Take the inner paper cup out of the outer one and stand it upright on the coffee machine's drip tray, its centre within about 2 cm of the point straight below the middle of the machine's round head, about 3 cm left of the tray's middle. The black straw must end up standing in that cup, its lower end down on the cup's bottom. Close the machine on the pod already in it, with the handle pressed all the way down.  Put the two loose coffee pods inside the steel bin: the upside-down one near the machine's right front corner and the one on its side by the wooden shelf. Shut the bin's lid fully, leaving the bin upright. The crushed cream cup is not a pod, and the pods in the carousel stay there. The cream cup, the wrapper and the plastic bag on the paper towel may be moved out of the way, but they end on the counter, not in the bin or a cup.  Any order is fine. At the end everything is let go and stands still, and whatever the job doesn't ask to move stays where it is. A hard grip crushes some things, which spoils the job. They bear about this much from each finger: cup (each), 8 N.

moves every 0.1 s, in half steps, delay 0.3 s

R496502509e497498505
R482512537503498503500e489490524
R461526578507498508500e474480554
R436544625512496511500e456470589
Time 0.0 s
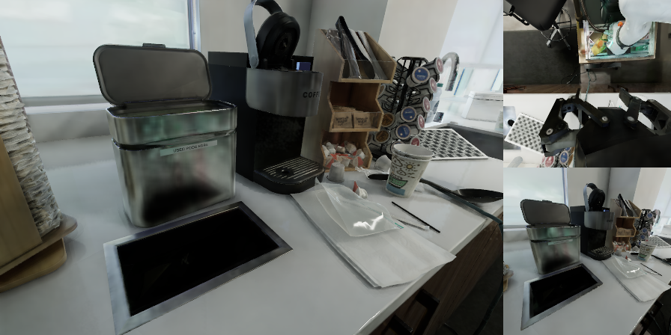C524 R645498337516597482414505450088e653437234

R417566668513496515500e440464626
R405586703515496517500e427466660
R402608727517496518500e417476687
R434582672512498513500e435486650
R440596677512498513500e435500658
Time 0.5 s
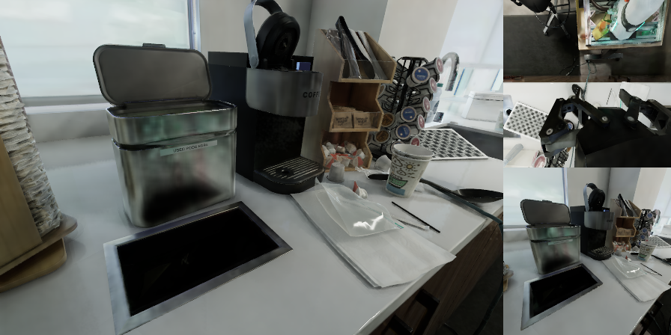C524 R632509361508599493414503449088e647434248

R437610687515500516500e439516663
R434630705521502519500e440532677
R440652702521504517500e442548684
R452658686519506516500e450560677
R466646658517506514500e459564655
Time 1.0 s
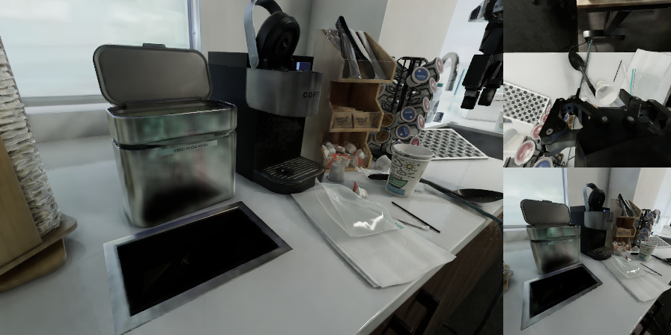C524 R620527390500600503414502449088e637433272

R479618628514506509500e470560622
R491576592511504506500e482546584
R493534560507500506500e491528549
R494504536505498505500
R493488523505498505500
